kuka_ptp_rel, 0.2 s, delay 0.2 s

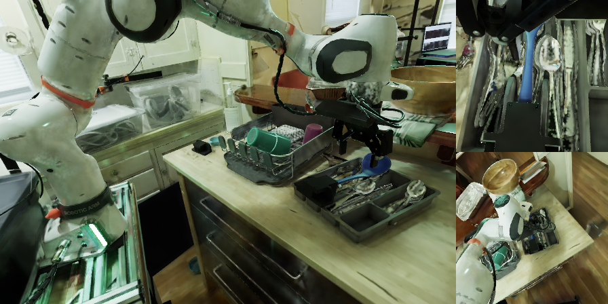R joints -18 40 0 -82 0 123 -25, 691 -227 146, 0 0 -100, 10 -100 0, 85. Camera 183 -641 496, 30 85 -44, 92 -38 -11

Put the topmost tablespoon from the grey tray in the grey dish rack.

PTP_REL {A1 0.03, A2 2.67, A3 0.10, A4 1.19, A5 -0.07, A6 1.51, A7 -0.41}
GRIP(31.6)
